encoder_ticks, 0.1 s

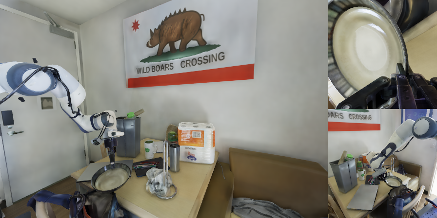R joints 9 30 12 -105 -26 114 60, 551 124 144, -16 -38 -91, 41 82 -41, 5. Camera 212 -604 569, 74 66 -11, 67 -74 -2
2149,2394,2183,853,1750,3348,2731,5

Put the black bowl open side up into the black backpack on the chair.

2109,2321,2175,752,1819,3421,2810,0
